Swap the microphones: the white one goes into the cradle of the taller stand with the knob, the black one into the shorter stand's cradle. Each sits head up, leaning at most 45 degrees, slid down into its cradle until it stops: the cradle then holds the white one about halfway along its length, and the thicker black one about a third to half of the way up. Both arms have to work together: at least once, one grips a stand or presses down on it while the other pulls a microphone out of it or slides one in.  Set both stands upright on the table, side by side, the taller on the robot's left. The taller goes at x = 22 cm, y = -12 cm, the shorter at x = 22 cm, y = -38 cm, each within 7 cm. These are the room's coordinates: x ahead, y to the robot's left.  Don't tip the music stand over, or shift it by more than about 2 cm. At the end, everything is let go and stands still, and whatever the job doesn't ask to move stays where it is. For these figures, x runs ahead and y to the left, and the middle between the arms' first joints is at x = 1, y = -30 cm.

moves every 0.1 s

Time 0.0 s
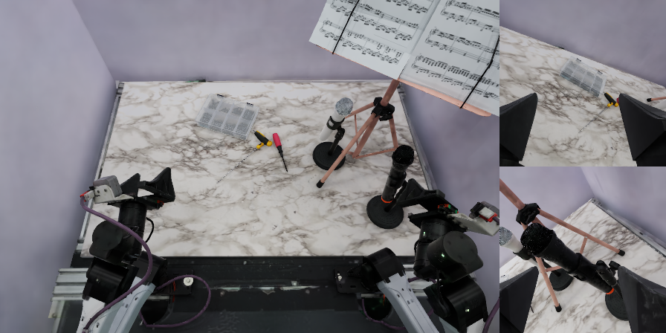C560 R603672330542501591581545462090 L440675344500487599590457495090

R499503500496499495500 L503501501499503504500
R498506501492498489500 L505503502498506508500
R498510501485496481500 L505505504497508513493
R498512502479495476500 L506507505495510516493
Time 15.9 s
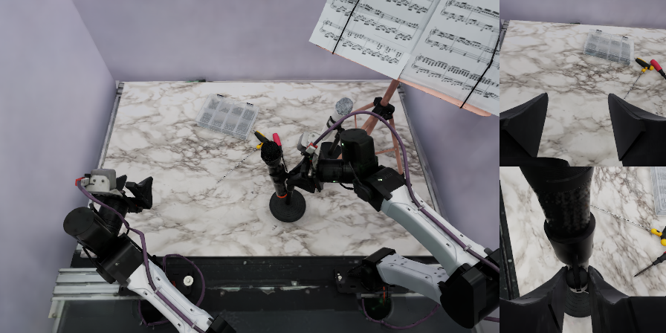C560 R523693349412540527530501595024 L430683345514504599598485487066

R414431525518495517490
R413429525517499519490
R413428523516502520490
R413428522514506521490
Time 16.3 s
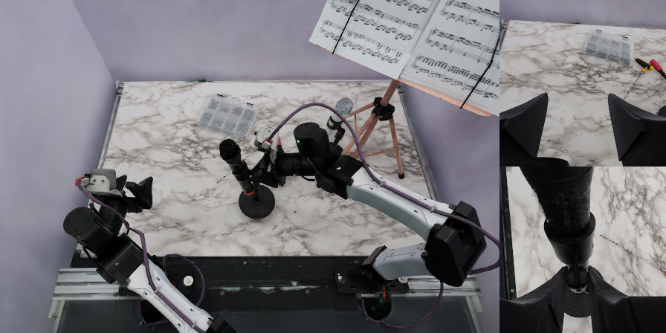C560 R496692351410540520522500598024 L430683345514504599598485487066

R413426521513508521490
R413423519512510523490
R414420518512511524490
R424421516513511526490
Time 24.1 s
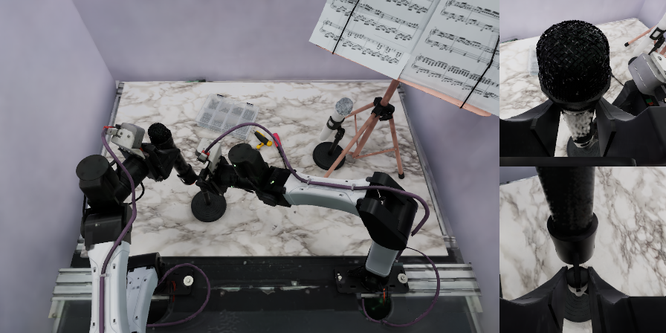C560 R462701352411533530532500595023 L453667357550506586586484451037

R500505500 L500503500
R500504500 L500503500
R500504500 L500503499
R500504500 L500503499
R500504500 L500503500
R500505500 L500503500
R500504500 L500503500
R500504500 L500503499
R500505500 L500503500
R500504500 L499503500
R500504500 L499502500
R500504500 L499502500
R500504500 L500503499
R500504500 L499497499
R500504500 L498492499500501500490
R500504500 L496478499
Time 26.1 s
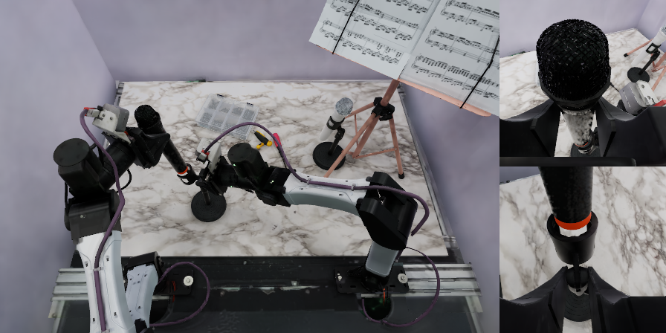C560 R462701352411533530532500595023 L450653358549503587586485452037

R494475504504500508490 L460472515493483510490
R492460505507500512527 L449501517484477511490
R490444506509500516527 L441524519475472511490
R490438506509500517525 L443552517465474507490
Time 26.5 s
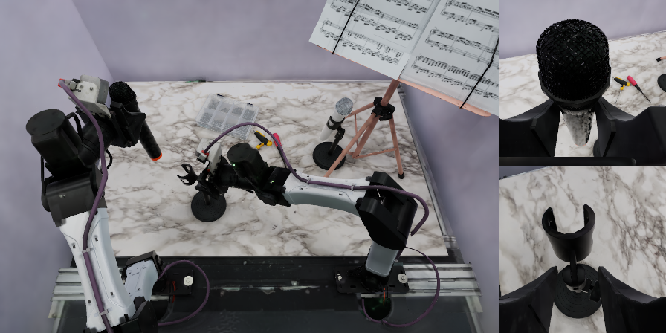C560 R463703352412535530532499595047 L438642364532512594595492469036

R487428506511499520500 L449569514458476503490
R490424503511498520500 L461585509454481498490
R494421500511498520500 L472591504452484495490
R507419497511496520500 L483594497452487494490
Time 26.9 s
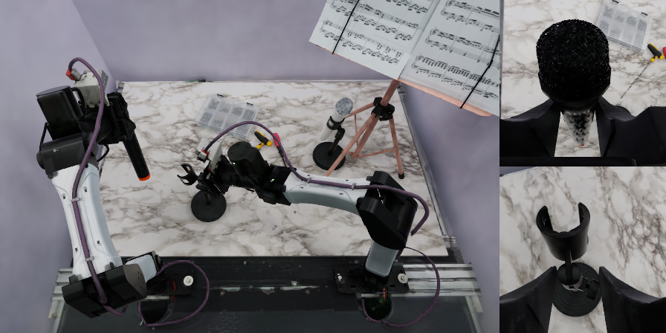C560 R464703353412537531533499594048 L423668372512555582598482498036

R517413493511493521500 L491589493453490493490
R535417492512489521500 L496587490453491495490
R547428491512485519500 L496586488453491496490
R561453493511483516500 L492586488453492501490
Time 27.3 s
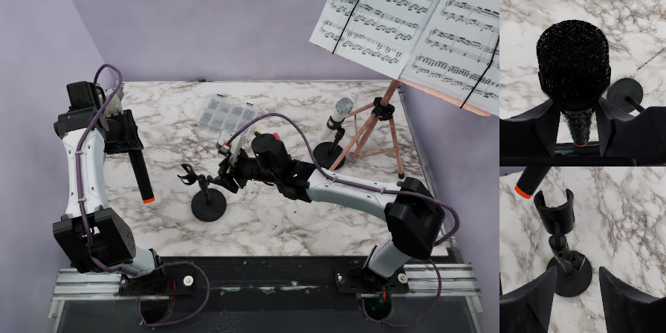C560 R478696354410534529530499595048 L420697373511586550597480515036

R567473493510481514500 L489585488453494505490
R572489490508481513495 L486581491457497507490
R572495488508482513495 L485577493461499508490
R571494487510485515493 L487565492470500507490
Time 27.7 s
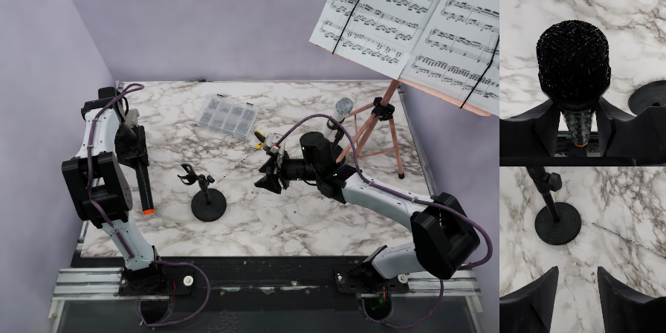C560 R507708356410537522526506596044 L416724375505599512597492523036

R570493487513487517500 L491553493477500506490
R568492487515492518495 L496536490485500504490
R566492489518496518500 L499525493491500502490
R552488489520499516500 L501517491494500501490
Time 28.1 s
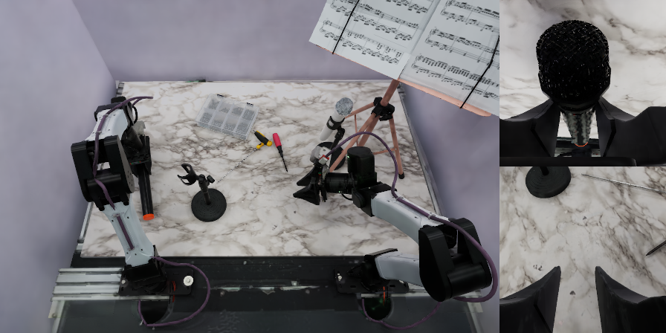C560 R535720353409533527533515593040 L414737376502600501597498523036

R540486490522499514500 L503516486493500500490
R520480492522497511500 L504515481491500499490
R509478495521495508500 L505515477489500499490
R499472501521493506500 L505511478490500499490
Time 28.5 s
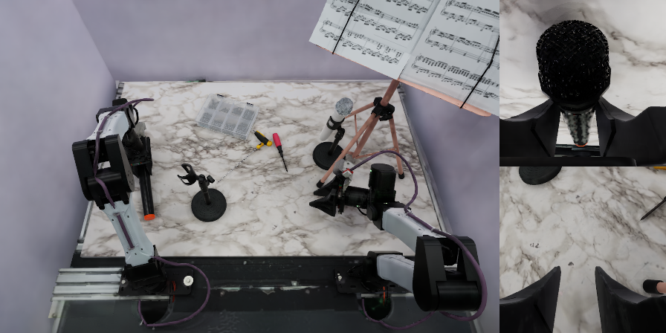C560 R546725349410527534539517591040 L413740376501600501597498523036

R495469504521493505500 L505507479490500499490
R494469505520493504500 L505505480491500499490
R494470505520493504500 L505504481491500499490
R494470506519493504500 L505504481491500499490
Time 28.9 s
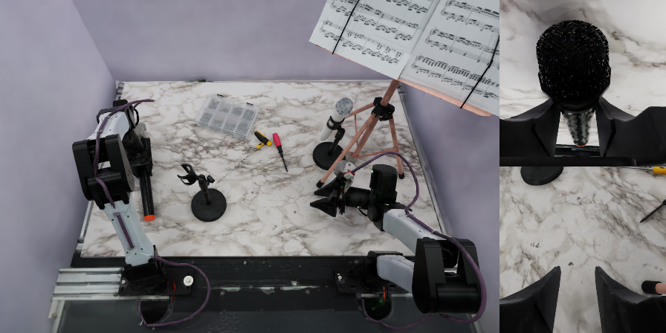C560 R546724348409525533537514592040 L413741376501600501597499523036

R494471506518494504500 L505504481491500499490
R494474507517495504500 L505504481491500499490
R496478507515496503500 L505503484493501499490
R497486506510497502500 L504501488494501499490
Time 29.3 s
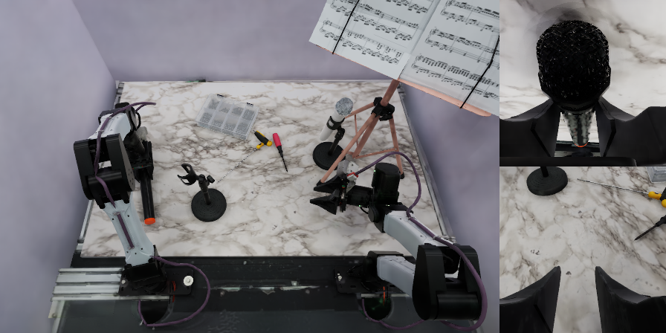C560 R544718349407519532533505594040 L414742373502600496597499523036

R498492505506499501500 L502499493497500499490
R499495504504500500500 L500498497
R500498503
hold
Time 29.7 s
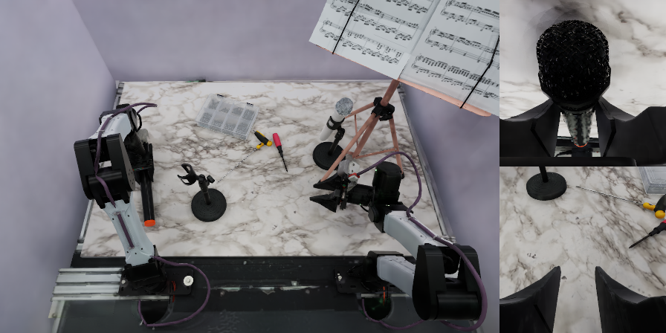C560 R544716350407516531532500595040 L415742371502600493597499523036

L499499502
L499499502
L499499502
L499499502
L500499502
L500499502
L500499502
L499499502
hold
L499499502
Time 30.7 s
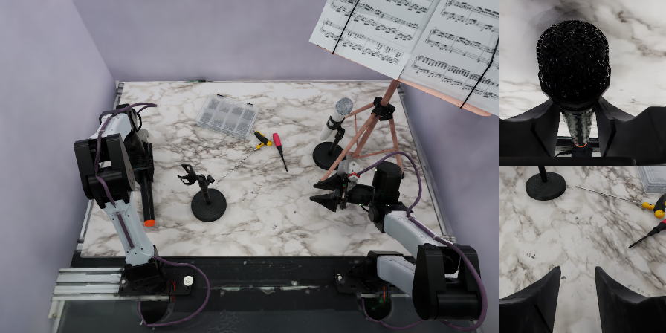C560 R544716350407516532532500595040 L415742371502600493597499523036

L500499502
hold
hold
hold
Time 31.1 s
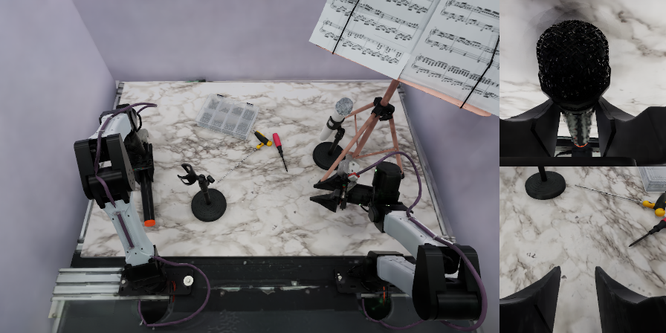C560 R544717350407517532533501594040 L415742371502600493597499523036

hold
L499499502
L499499501501500500535
L499499501501500500535
L500499501501500500533
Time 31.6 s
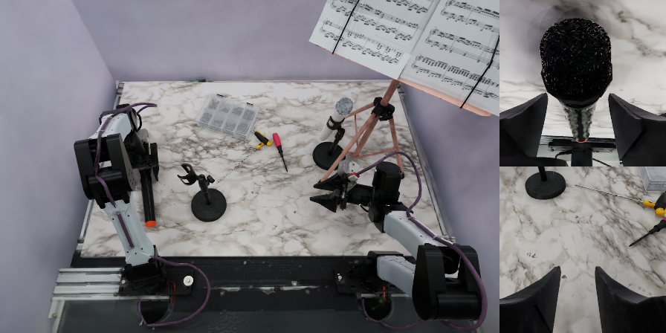C560 R544717350407517532533501594040 L415742371502600493597499523069

hold
hold
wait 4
L501496496498500500500
L502493491496500499500
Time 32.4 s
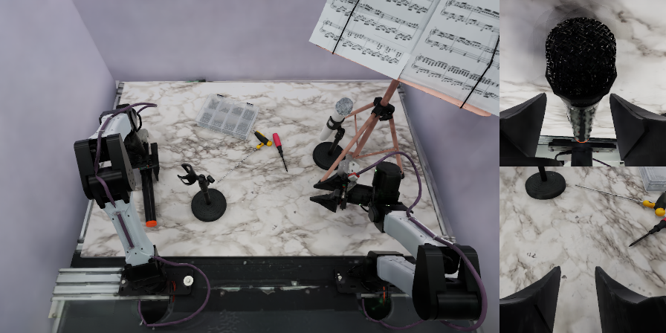C560 R544717350407517532533501594040 L415742371502600493597499523070

L507482494497502499500
L510472499499503498500
L525460512507508498500
L539453521513512497500
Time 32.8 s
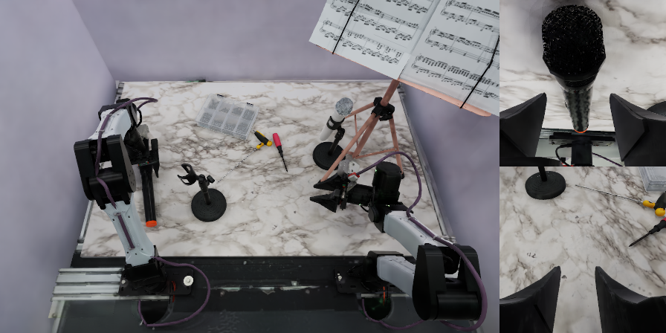C560 R544717350407517532533501594040 L417735373502600495598499520070

L563455527520519495494
L579460531524524493494
L590470529526527491491
L594478528527528489495
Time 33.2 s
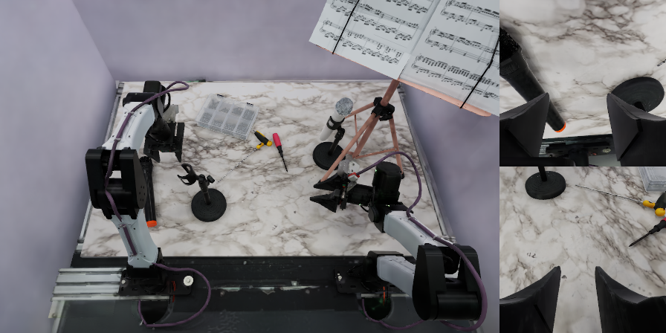C560 R544717350407517532533501594040 L441722381508598517600493494062

L595486525527528487493
L596489525528528486500
L598491526530528485493
L600491528532528483500
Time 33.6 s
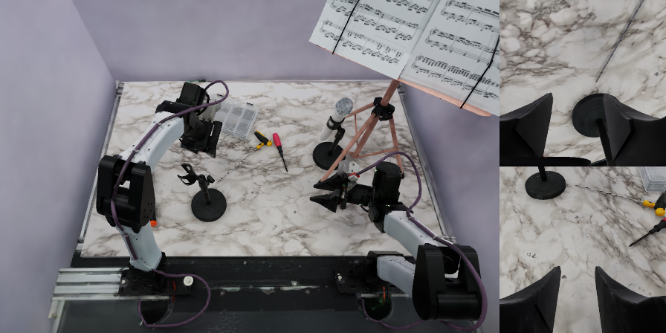C560 R544717350407517532533501594040 L470719385526590535592487463055

L602491528533527481493
L603490530534526480500
L603489528535525478493
L605490527535525477495
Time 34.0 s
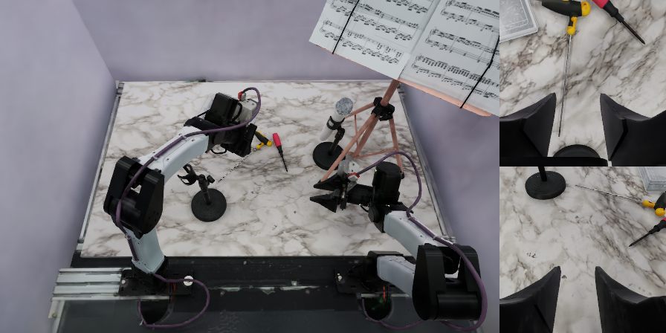C560 R544717350407517532533501594040 L500717389551571548577488437047

L602496522534524476493
L599500517533523475495
L593498509532522474493
L588490504534522472495
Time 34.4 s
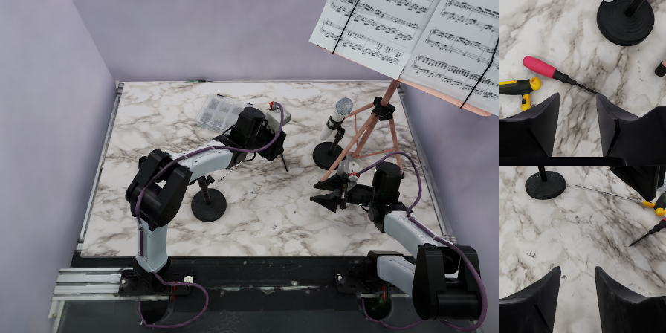C560 R544717350407517532533501594040 L528721392573547549559492420039

L578490498531520474493
L569494492528518476495
L556504492521514482500
L548512493516511486500
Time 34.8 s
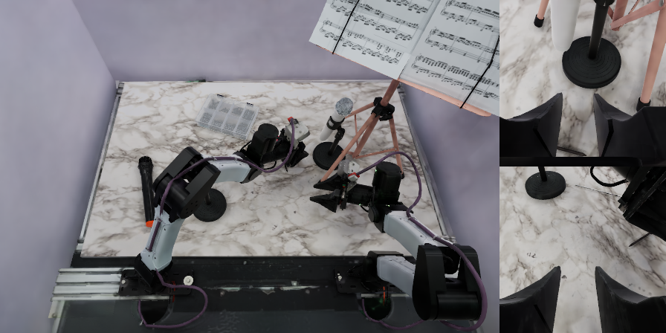C560 R544717350407517532533501594040 L547724389587524543544500410034

L539512499511507490500
L535505506509504492500
L528496508508503493500
L521493508508502494500
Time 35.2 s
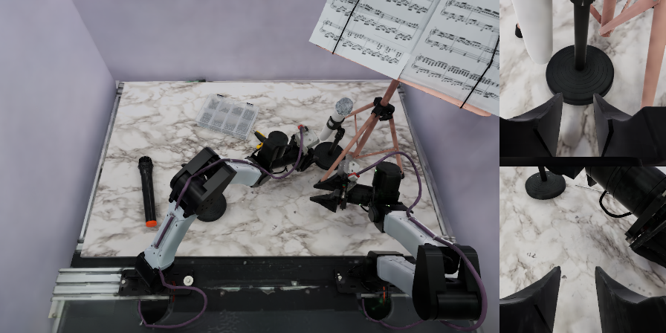C560 R544717350407517532533501594040 L556729389590519540541502409034

L513495505506501495500
L508499503505501496500
L506501502504501497500
L506500502504501497500
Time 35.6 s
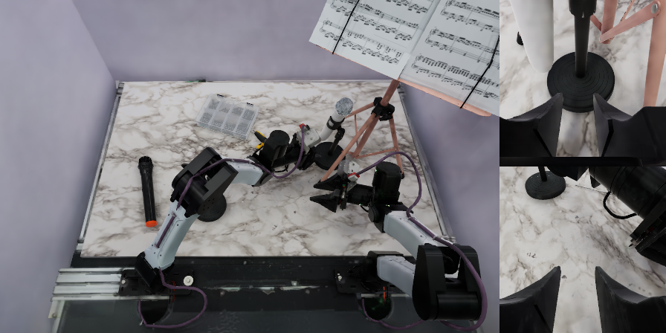C560 R544717350407517532533501594040 L557728390590517540540503409034

L506500502504501497500
L506500502504501497500
L505500501504501498500
L504499500503501498500
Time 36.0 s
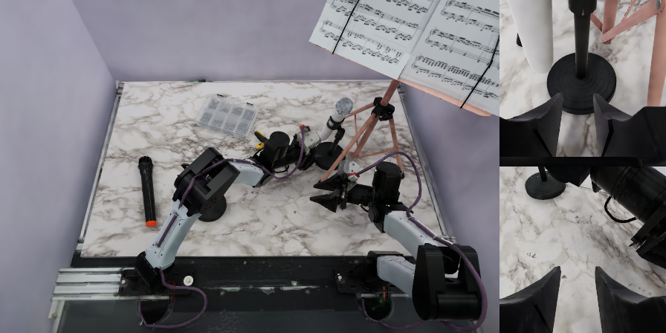C560 R544717350407517532533501594040 L558729391590515540540504409034

L503496500
L502495500
L501497500
hold
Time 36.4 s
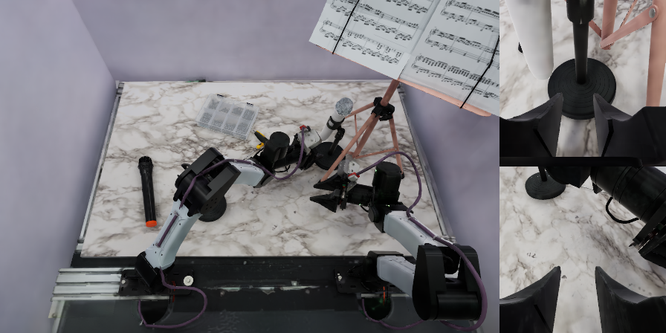C560 R544717350407517532533501594040 L559727391591512540540505408034

hold
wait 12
L502504500
L504506501498500502500
L510508503
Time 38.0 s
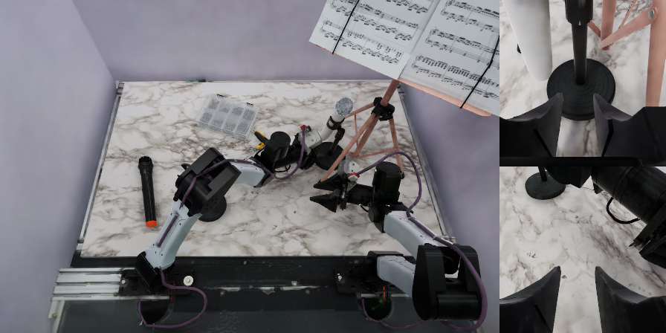C560 R544717350407517532533501594040 L560727391591512540539505408034

L514511504498500502500
L518514506498499502500
L519515507498499502500
L519513509498498502500
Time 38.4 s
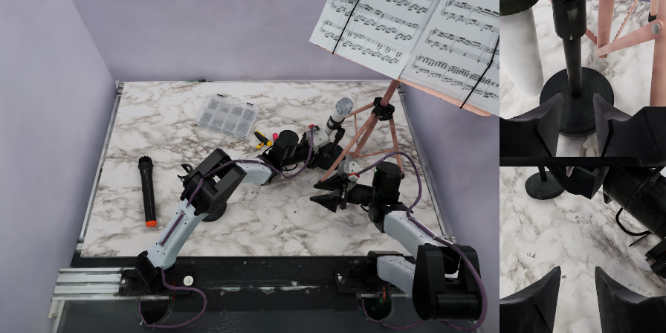C560 R544717350407517532533501594040 L566729392592513538538505407034

L517511511498498502500
L515508511499497501500
L513507511499497501500
L509506509499497501500
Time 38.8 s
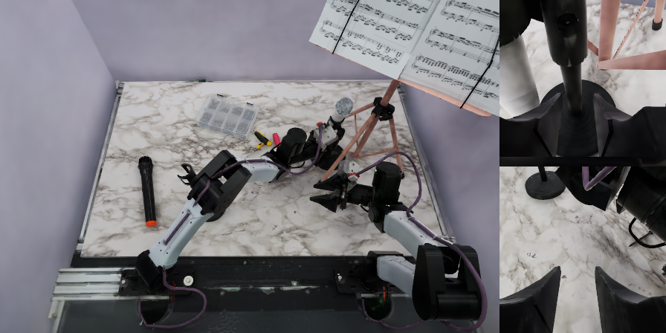C560 R544717350407517532533501594040 L572729395592512538537505407034

L506506507
L502506505
L500505504
L498506503
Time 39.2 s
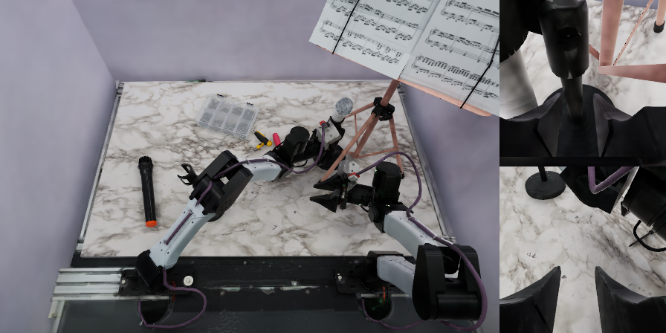C560 R544717350407517532533501594040 L574729396592513538537505407034

L498506503
L499506503
L498505503
L499505503
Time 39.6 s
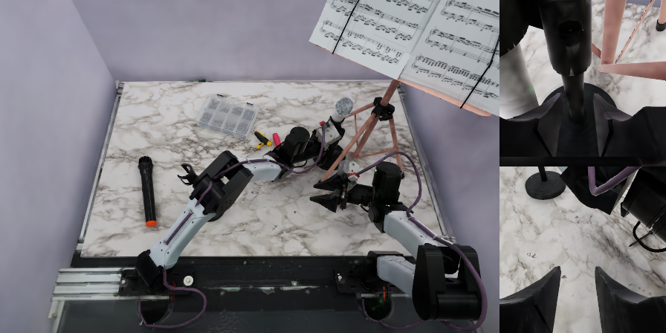C560 R544717350407517532533501594040 L574730396591513539538505408034

L499503502
hold
hold
hold
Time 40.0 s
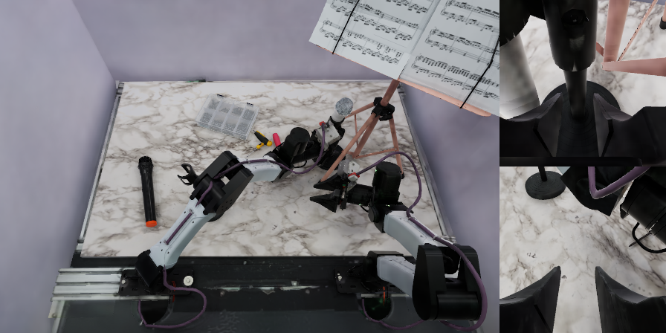C560 R544717350407517532533501594040 L573731396591514540539505408034

hold
L501500500500500499466
L501501500500500500466
L501500500500500500480
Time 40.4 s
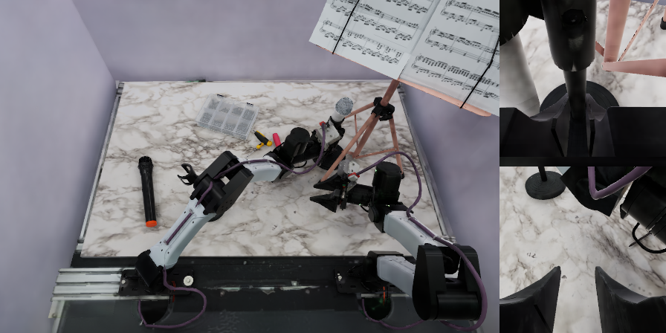C560 R544717350407517532533501594040 L573731397591514540540505408015

L501500501500500500486
L502489502502501498486
L503478503504501496486
L502458505508501492490
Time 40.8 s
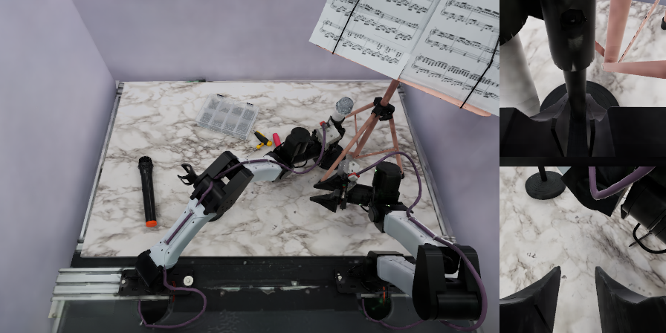C560 R544717350407517532533501594040 L574731397590514540540505408015

L502437507511501488490
L497421509514501485490
L491405510516502483490
L482398511517500483490
L471391515517498483490
L462385518517491481490
L458381520518485479490
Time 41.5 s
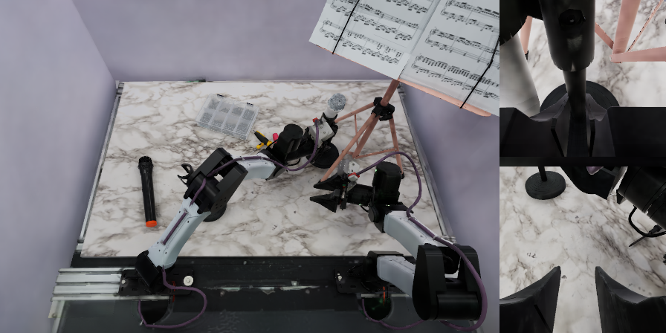C560 R544717350407517532533501594040 L566729398589516543543504410015

L458384514517476478490
L461388508517470476490
L461398498515465476490
L462407490514463476490
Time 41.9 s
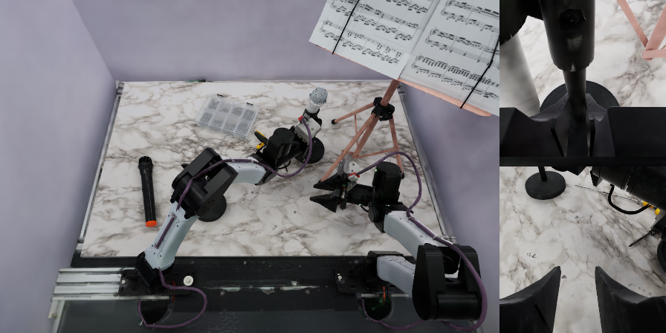C560 R544717350407517532533501594040 L554724400576516563563505422015

L462417478512462477490
L460422472510461477490
L454429465509460478490
L449435461508459478490
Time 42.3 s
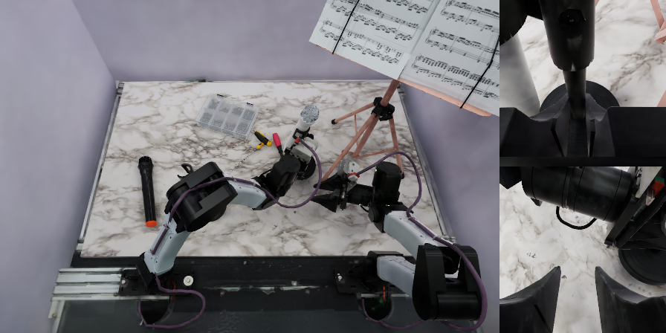C560 R544717350407517532533501594040 L543726385550519585585507448015

L449442455507461480490
L451450451506462482490
L460454448506468483490
L467460447505472485490
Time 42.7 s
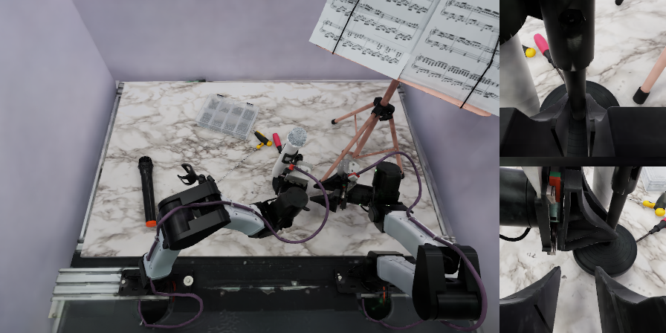C560 R544717350407517532533501594040 L534723366526516595596506472015

L475466456505479485490
L480471466505483486490
L483478483505487487490
L485483495505489488490
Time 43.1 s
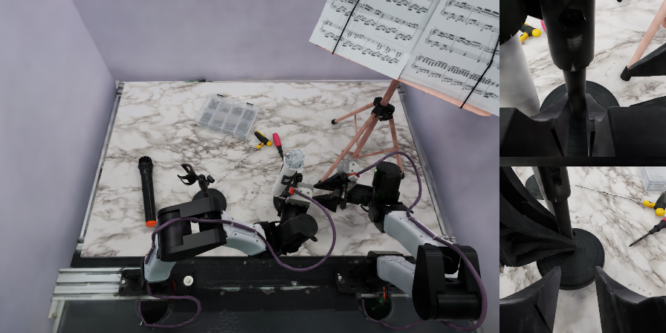C560 R544717350407517532533501594040 L533722353520514597598502480015

L485490503504490489490
L487498505504491491490
L489506504503493493490
L489511503503494496490
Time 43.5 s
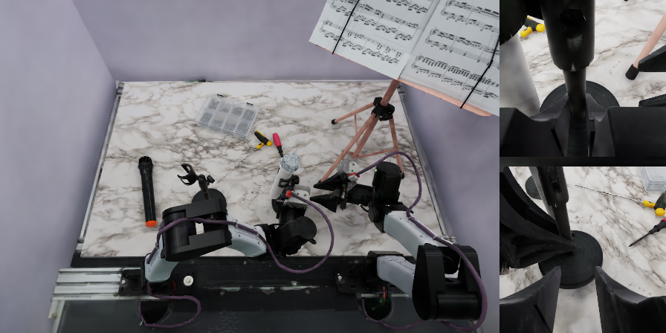C560 R544717350407517532533501594040 L532726353517513598599501483015

L487511503502495499490
L488508503502496499490
L488504503501496499490
L489505502501497500490
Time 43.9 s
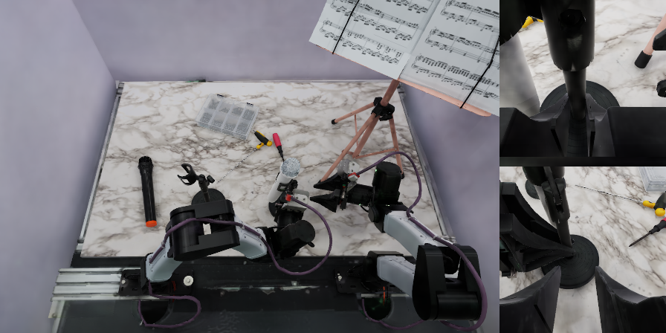C560 R544717350407517532533501594040 L531731353516514598598504483015

L488507501500498501490
L488509501500498502490
L488509501
L488509500
L488509501
L488509501
L488509501
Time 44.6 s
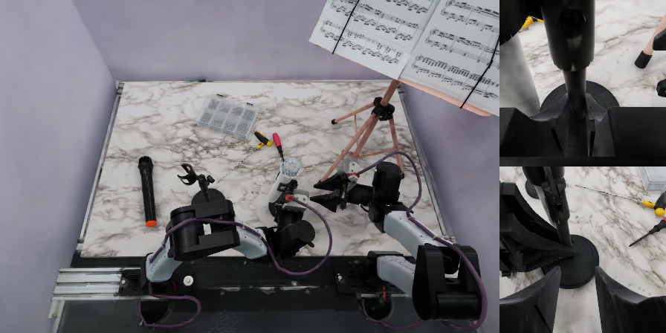C560 R544717350407517532533501594040 L531731353516514598598504483015

L488509501
L488509500500498503490
L489509500499499504490
L490510500499499504490
